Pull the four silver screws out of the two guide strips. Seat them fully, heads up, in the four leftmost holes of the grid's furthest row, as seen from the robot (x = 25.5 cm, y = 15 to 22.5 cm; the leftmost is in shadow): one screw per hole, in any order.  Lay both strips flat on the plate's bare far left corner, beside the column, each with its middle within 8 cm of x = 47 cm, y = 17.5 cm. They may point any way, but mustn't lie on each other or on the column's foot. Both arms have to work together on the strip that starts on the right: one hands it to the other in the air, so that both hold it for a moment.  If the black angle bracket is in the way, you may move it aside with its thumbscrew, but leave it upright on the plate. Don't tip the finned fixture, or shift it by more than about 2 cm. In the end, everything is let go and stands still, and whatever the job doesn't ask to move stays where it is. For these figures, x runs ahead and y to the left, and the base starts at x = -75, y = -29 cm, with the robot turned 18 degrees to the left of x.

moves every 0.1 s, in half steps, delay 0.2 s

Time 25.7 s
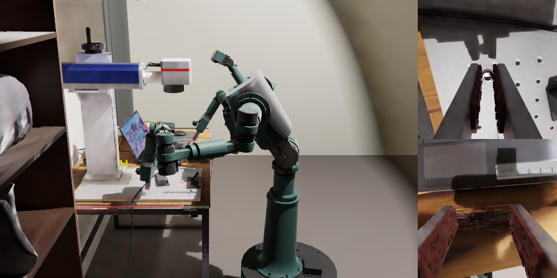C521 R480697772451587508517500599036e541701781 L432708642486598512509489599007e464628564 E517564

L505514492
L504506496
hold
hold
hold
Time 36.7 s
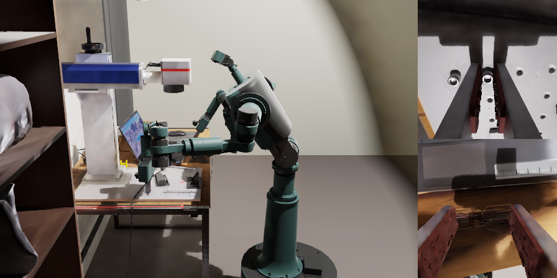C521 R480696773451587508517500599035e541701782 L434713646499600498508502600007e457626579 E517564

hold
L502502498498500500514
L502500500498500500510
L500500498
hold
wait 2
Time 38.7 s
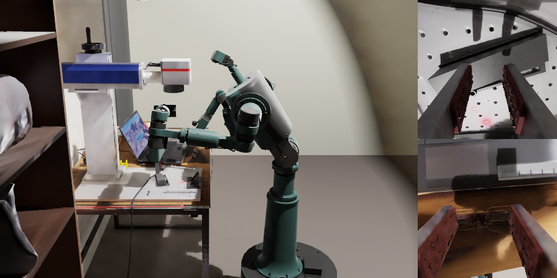C521 R479696772451587508517500599035e540701781 L443703682499600498507502600022e455620613 E517564

L530506613
L531508607
L526512591
L522516572
L514522547
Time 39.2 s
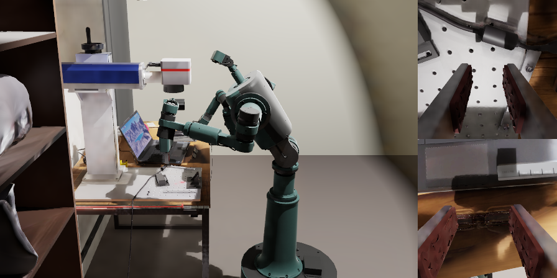C521 R479696772451587508517500599035e540701781 L450704712499600498507502600022e461622640 E517564

L508526527
L503522512
L500514504
L500508500
hold
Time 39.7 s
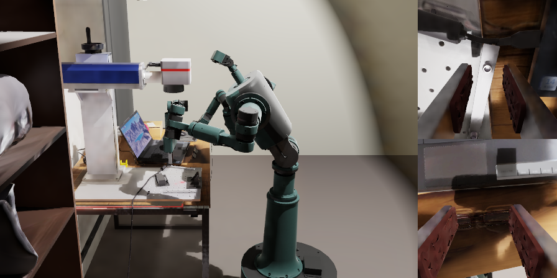C521 R479696772451587508517500599035e541701781 L452710719500600498508502600022e466626650 E517564

hold
hold
L502508496498500500495
L503516492498500500495
L502516496
L502514498
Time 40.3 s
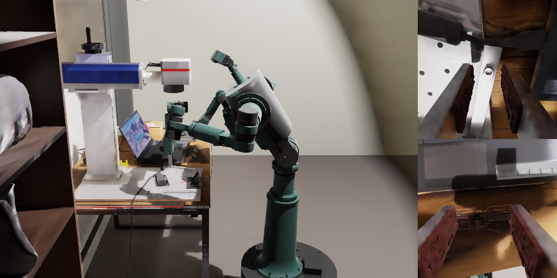C521 R479696772451587508517500599035e541701781 L452711718500600497508503600018e467627650 E517564

L502512500
L502508502
L502504502500500500482
L500502502500500500482
L500502500500500500493
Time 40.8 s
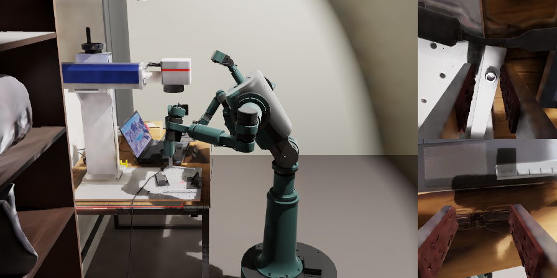C521 R479696772451587508517500599035e541701781 L452714718500600497508503600007e467629650 E517564

L500500500500500500493
L500500500500500500493
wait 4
L500486498
L500474496
L495456486502500502493
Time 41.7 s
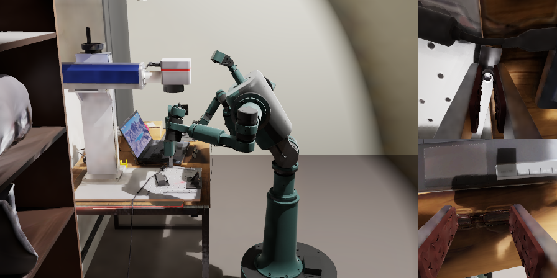C521 R479696772451587508517500599035e541701781 L453714718500600497509503600007e466627648 E517564

L490440475
L473456440506500504493
L460476408507500507493
L453488386507498507493
L456494376509498507493
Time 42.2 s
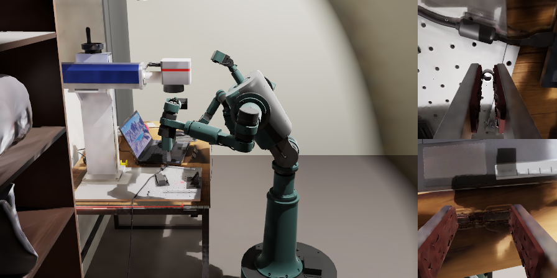C521 R480696772451587508517500599035e541701782 L448703706497600500509500600007e460621633 E517564

L455496370509500507493
L454496372509500509493
L456500372509498509493
L458504372509498507493
L467520393508498505493
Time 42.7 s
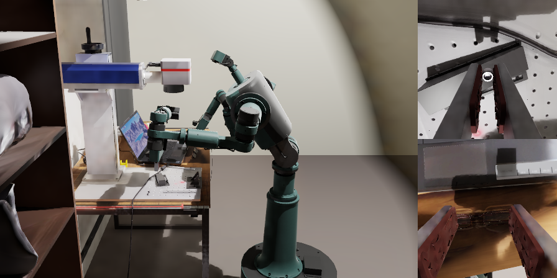C521 R480696772451587508517500599035e541701781 L437701673489599509509492599007e455621596 E517564

L479534416506498504493
L492538453
L502540478
L507528491
L507516493
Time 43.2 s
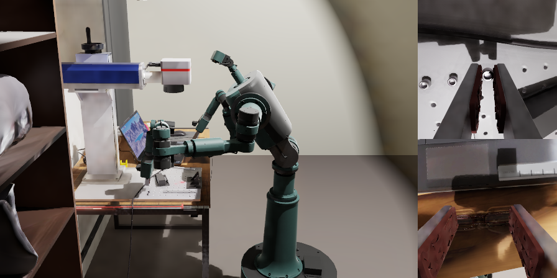C521 R479696772451587508516500599035e540701781 L432709653485598513509488599007e460626574 E517564

L504508496
hold
hold
hold
L502504500
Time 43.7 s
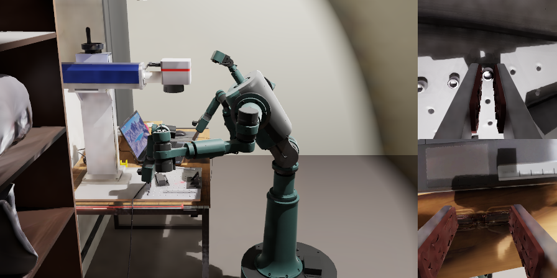C521 R479696772451587508517500599035e540701781 L433711652486598513510488599007e460628573 E517564

L506506501
L506506499
L504508498
L504506496
L507504495
L507504493
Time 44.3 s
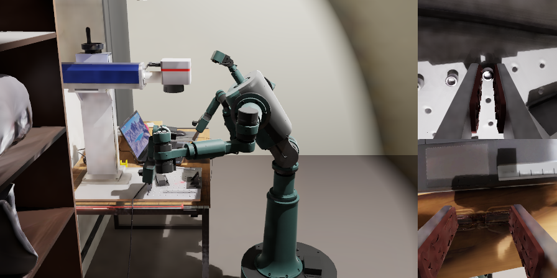C521 R479696772451587508517500599035e540701781 L434712652485598514510487599007e461629572 E517564

L507502491
L505502494
hold
hold
hold
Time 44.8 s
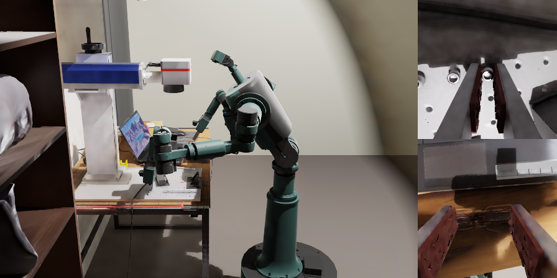C521 R480696772451587508517500599035e541701782 L435713652485598514510488599007e460629573 E517564

L498500502491498491493
L496500502481498484493
L498500504479500482493
L498500504479500482493
L498500502487500491493
hold
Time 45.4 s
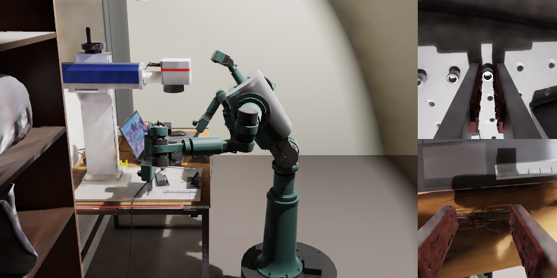C521 R480696772451587508517500599035e541701782 L434713652498600499508501600007e457626582 E517564

hold
hold
L500498500502500500514
L500498500500500500510
hold
hold
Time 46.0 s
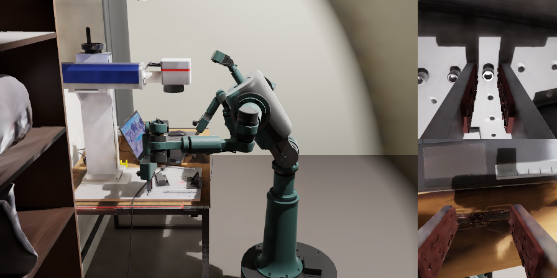C521 R480696772451587508517500599035e541701782 L435713652499600497508503600018e455625586 E517564

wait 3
L502486502
L504472504
L507454511
L511442517
L527462542502500500505
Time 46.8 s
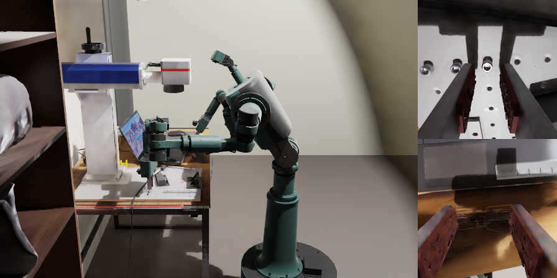C521 R480696772451587508517500599035e541701781 L436708653500600497508503600017e455623588 E517564

L543484564502500500505
L559496583
L566500598
L569504602
L568502600
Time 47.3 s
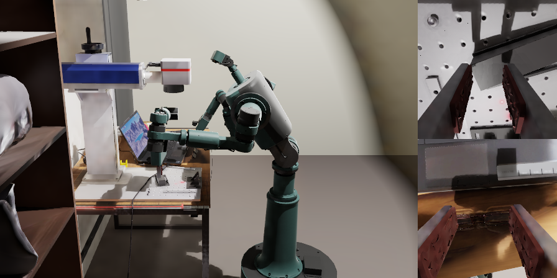C521 R479696772451587508517500599035e540701781 L448703671500600498508502600022e455619601 E517564

L570502600
L572504601
L572504599
L572504597
L561512578
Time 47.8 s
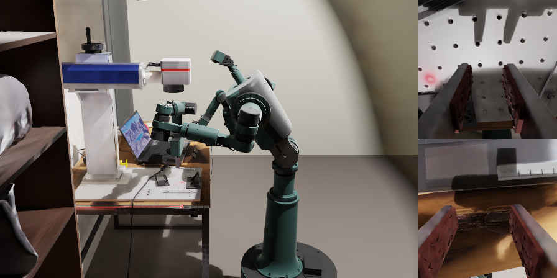C521 R479696772451587508517500599035e540701781 L467703698500600498508502600022e457618627 E517564

L549520560
L529524537
L515528517
L503522506
L502514502
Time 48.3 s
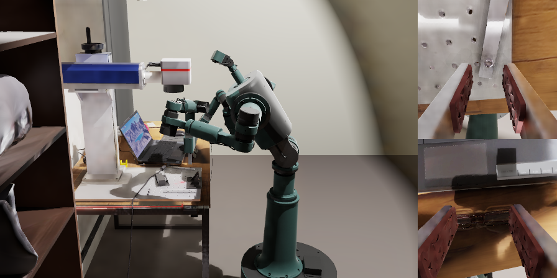C521 R479696772451587508517500599035e541701781 L477708712500600498509502600022e463621644 E517564

L500506502
L500502500
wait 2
L500510496500500500495
L501522492500500500495
L501520494
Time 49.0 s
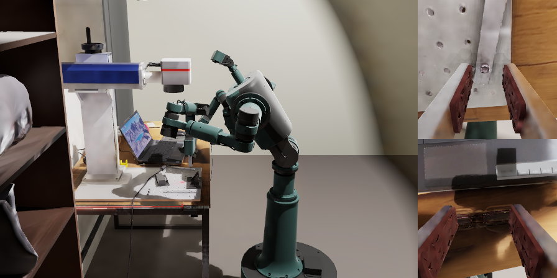C521 R479696772451587508517500599035e541701781 L477711713500600498509502600019e463623644 E517564

L500514498
L500506500500500500482
L500502500498500500482
L500500500500500500493
L500500500500500500493
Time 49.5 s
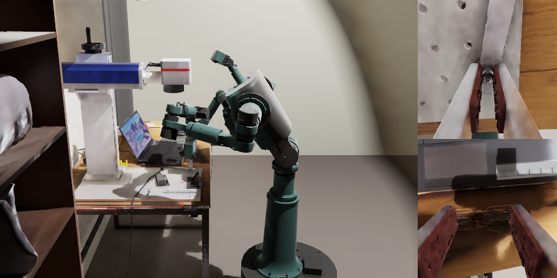C521 R479696772451587508517500599035e541701781 L477714712499600498508502600007e463624644 E517564

L500500500500500500493
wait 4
L498488498
L498478498
L493460493
L487446487
L465456467504500504493
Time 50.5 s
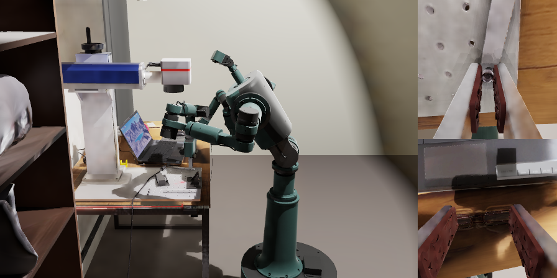C521 R479696772451587508517500599035e541701781 L477709711500600498508502600007e462622641 E517564

L446470447505500506493
L428488426507500507493
L419500411507500507493
L417500407507498507493
L421500409509498507493
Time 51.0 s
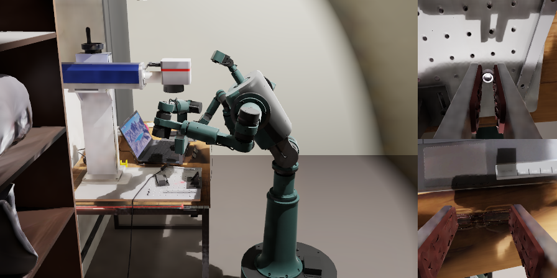C521 R480696772451587508517500599035e541701781 L462702695495600503509498600007e456618622 E517564

L419500409509498507493
L417498409507498507493
L423500411508500505493
L427504416508500505493
L449522436506498504493
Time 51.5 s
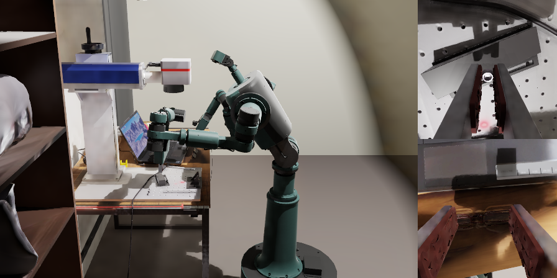C521 R480696772451587508517500599035e541701781 L440702671489599511510491599007e454620594 E517564

L470538453
L488538473
L501532486
L507524491
L507516493
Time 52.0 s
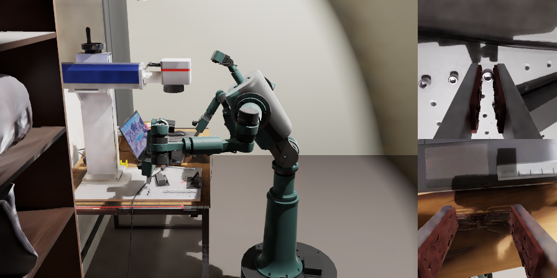C521 R479696772451587508517500599035e540701781 L433709659486598513510488599007e457625580 E517564

L502506496
hold
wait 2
L502504502
L504506502
L504508500
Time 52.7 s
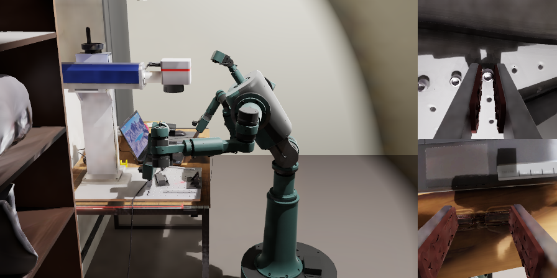C521 R479696772451587508517500599035e540701781 L433712658486598513509488599007e458627579 E517564

L504508498
L504504496
L505502494
L507504493
L507504493
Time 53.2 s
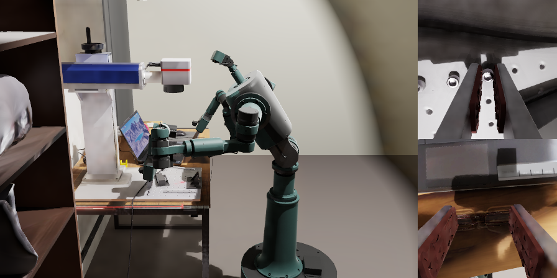C521 R479696772451587508517500599035e540701781 L434712658486598513510488599007e458627578 E517564

L503502494
L502502496
hold
hold
L500500500493498493493
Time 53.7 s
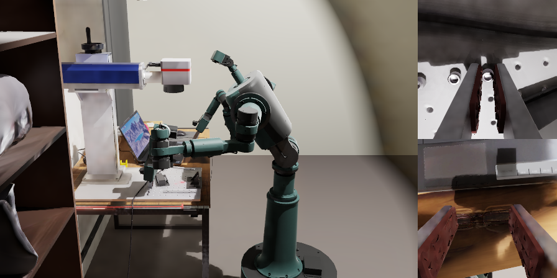C521 R480696772451587508517500599035e541701781 L434713658486598513510488599007e457627581 E517564

L496500502483498485493
L498500502479500482493
L500500504477500482493
L500500502487500491493
hold
hold
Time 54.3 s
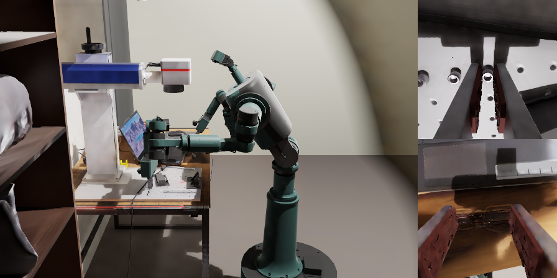C521 R480696773451587508517500599035e541701782 L434713658499600497509503600007e454624591 E517564

hold
hold
L500500500500500500514
L500500500500500500510
hold
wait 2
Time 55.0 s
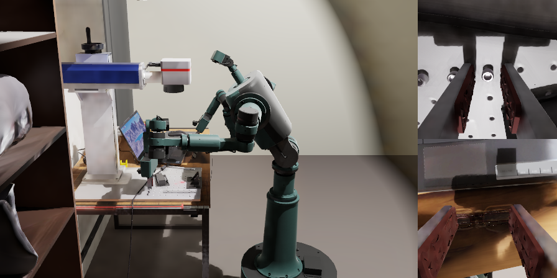C521 R480696772451587508517500599035e541701781 L434713658499600497509503600017e454624592 E517564

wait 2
L502486502
L504470504
L510452499502500504500
L517440491501498506500
L546462482501496516511
L576486476500494524511
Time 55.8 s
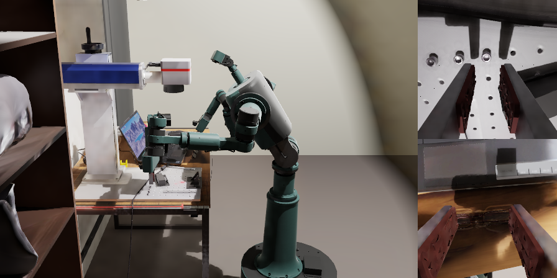C521 R480696772451587508517500599035e541701781 L437704658497600497508503600017e455620590 E517564

L597496468502492530500
L607496463501492534500
L599502470502496528500
L582510481500496522500
L551520488499498514500
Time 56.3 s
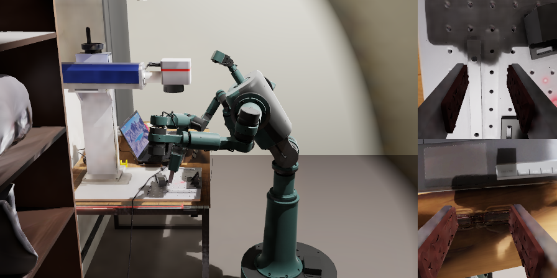C521 R479696772451587508517500599035e541701781 L462702650471596497498502600028e456619586 E517564

L527526494499502508500
L510522497
L502516496
L500508498
hold
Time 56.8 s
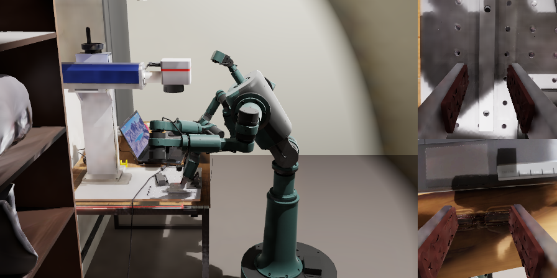C521 R479696772451587508517500599035e540701781 L470707648464593496497503600028e454625592 E517564

hold
hold
L502510500
L506518501500504500500
L504520500
L500518502
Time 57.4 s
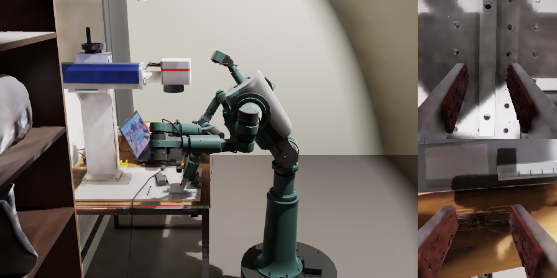C521 R479696772451587508517500599035e540701781 L470710648463593497498503600028e454627592 E517564

L500514500
L500510500
L500504500500500500472
L500502500500500500472
L500500500500500500486
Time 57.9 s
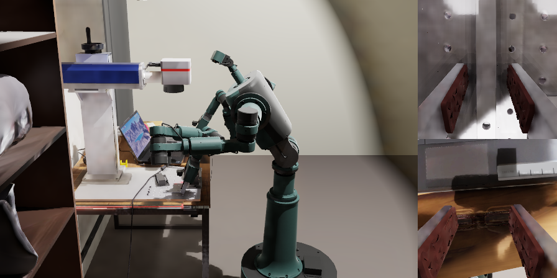C521 R479696772451587508517500599035e540701781 L471713648463593497499503600015e455630592 E517564

L500500500500500500486
L500500500500500500486
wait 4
L502482502
L502464504
L480456502
L460452501500502500490
L422472497502506500490
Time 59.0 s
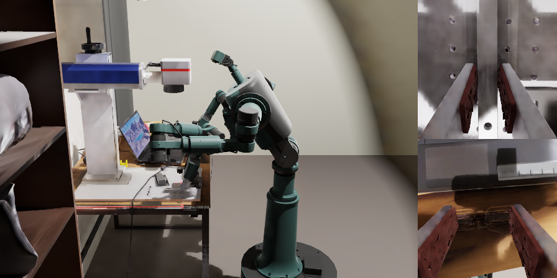C521 R479696772451587508517500599035e540701781 L470707648464593497499503600015e455626590 E517564

L390492492502508500490
L374498489500506500490
L372500489500508500490
L370500489502508500490
L368500491502508500490
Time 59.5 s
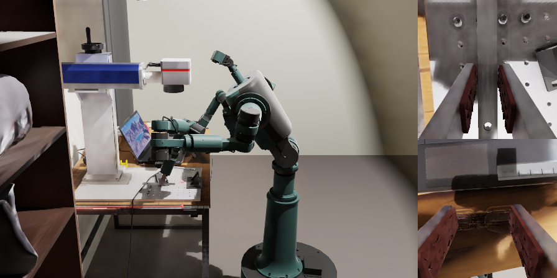C521 R479696772451587508517500599035e540701781 L441703647464593500508503600015e458620577 E517564

L370500493500508500490
L370498495500508500490
L382504496500508500490
L394510495500508500490
L430526496
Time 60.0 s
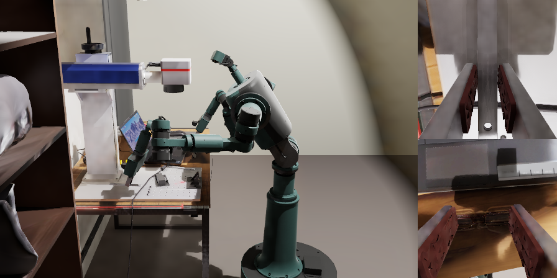C521 R479696772451587508517500599035e540701781 L406703644464593503517503598014e459619576 E517564

L458540498500502500490
L482538498
L496526498
L498516500
L500512500
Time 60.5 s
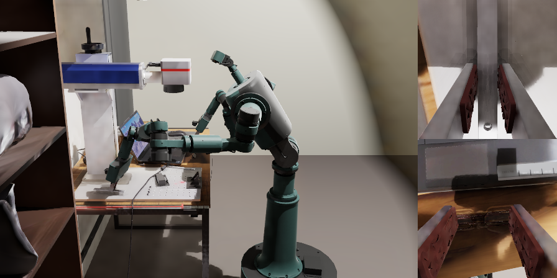C521 R479696772451587508517500599035e540701781 L395710644464593504520503598014e457622580 E517564

L500506500500500500514
L500502500500500500512
L500500500500500500506
hold
hold
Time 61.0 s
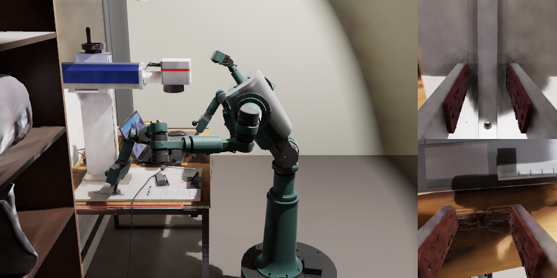C521 R479696772451587508517500599035e540701781 L395712644464593504520503598026e457623580 E517564

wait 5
R501502488500500500493 L502484500
R500506474500500498493 L502466500
R496510449498502496500 L505450508502510500500
R496512429497502494500 L513442517500520500500
R496514405497502492500 L525458534500536498507
R493518389497504492500e519476419 L538478549500552498507
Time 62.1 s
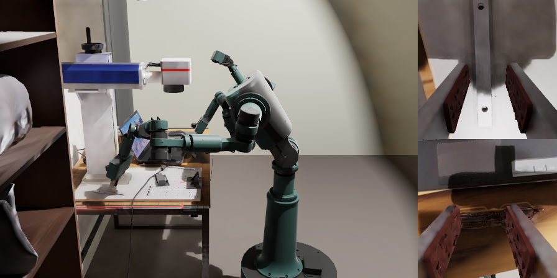C521 R479698762454588508518501598030e541699774 L397703646465593507528503596026e458620579 E517564

R494518385497504492500e521472417 L547486558502560498500
R494518383497504492500 L551486563502568498500
R494518385497504492500 L555490565500568498500
R496518387497504492500 L559494565500568498500
R494512409499502494500 L555492561500568498500
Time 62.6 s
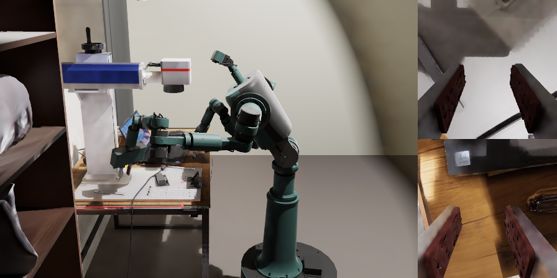C521 R477703732461592507523502597030e544692756 L409698661476594525577503563033e458618579 E517564

R494510429499502494500 L551490559500568496500
R496510451 L553488561500568496500
R499508468 L557488561500570498500
R501514484 L555488563500568498500
R503516492 L555488563500568496500
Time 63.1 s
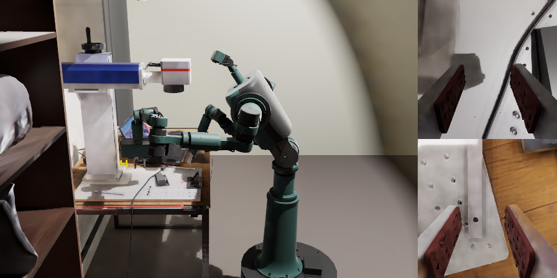C521 R476707714465594507525502597030e544686747 L424695678499594533600501500033e456619589 E517564

R502508496 L557488563500570496500
L557490563500570496500
L557490561500568498500
L555488561500566498500
L544492548500552498500
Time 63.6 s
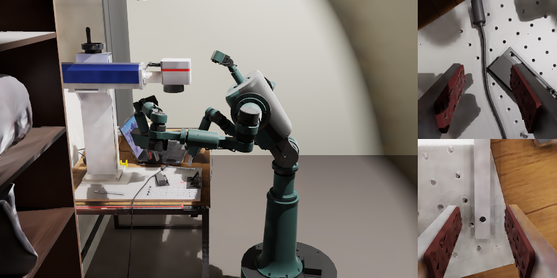C521 R476708713465594506525503597030e545686746 L439692694521594525578499437033e454621609 E517564

L537496537500540498500
L520510522498526498500
L507524509498512500500
L504516504
hold
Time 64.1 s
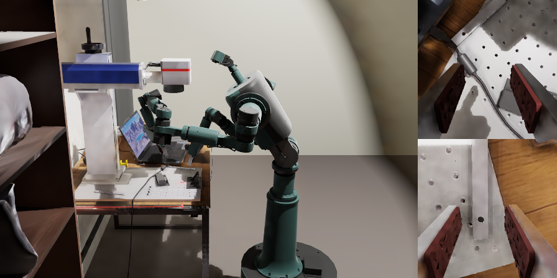C521 R476708713465594507525503597030e545686747 L446693703530594516553498415033e456623625 E517564

hold
hold
R494512499498502498500
R488524497
R492526497
R496524500
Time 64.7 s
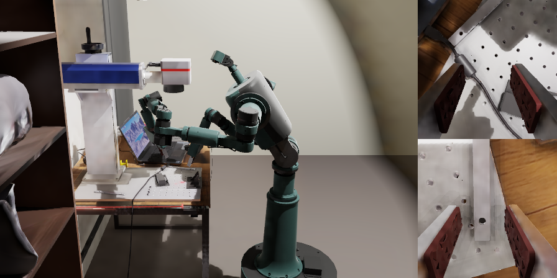C521 R475711712466594506525503597030e545686747 L447694703530594516552497415033e456624626 E517564

R498516498
R498510498
R500506500500502500471
R500502500500502500471
R500500498500500500486
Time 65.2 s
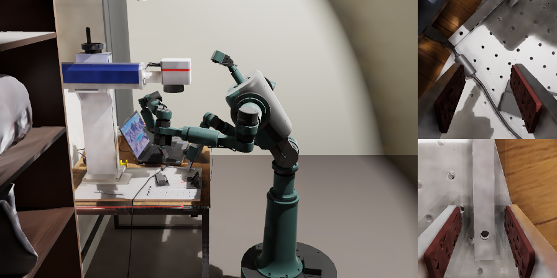C521 R474715712466594506526503596014e545687748 L447694703530594516552497415033e456624626 E517564

R500500500500500500487
R500500500500500500487
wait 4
R498480500
R498460498
R498440500
R498426502500498500490
R490444503500482500490
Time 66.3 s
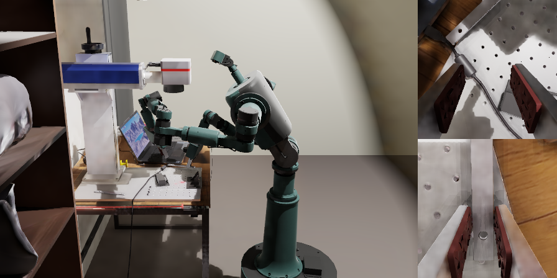C521 R474708712467594507527502596015e543685747 L447694703530594516552497415033e456624626 E517564

R484464505500468502490
R476482504500452502490
R468496499500438502490
R468500501500438502490e471512532
R470498503500440502490e465508535
